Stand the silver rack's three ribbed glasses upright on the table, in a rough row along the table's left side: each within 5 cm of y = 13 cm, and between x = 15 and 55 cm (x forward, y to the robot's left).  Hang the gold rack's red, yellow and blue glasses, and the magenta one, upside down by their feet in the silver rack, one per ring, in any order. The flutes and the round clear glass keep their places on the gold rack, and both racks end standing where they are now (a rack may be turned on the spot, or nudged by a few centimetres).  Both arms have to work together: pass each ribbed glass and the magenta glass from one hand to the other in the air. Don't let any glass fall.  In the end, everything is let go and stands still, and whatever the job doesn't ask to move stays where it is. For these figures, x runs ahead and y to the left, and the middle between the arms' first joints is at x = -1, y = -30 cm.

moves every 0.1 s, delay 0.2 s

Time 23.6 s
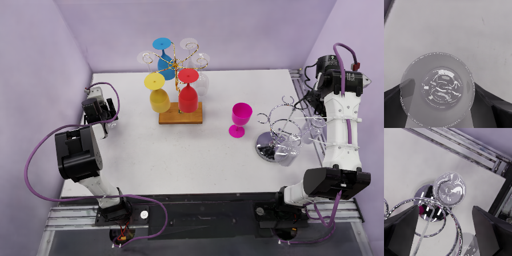C558 R610667371557577528542502409071 L395721415476548584596499528069

R501500498
R499500498
R499500498
R499500498
R499499498
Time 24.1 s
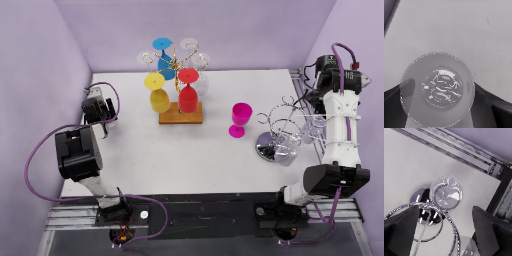C558 R611668371559576525541498409071 L394721415474548583595500530069

R499499499
hold
R499499501
R499498501
R499498502
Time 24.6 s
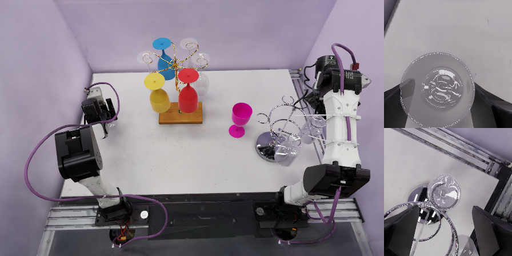C558 R611668370559577524541497409071 L394721415474548583595500530069

R499498501
R499499502
hold
hold
R500505504502499501500 L501499500501500500523
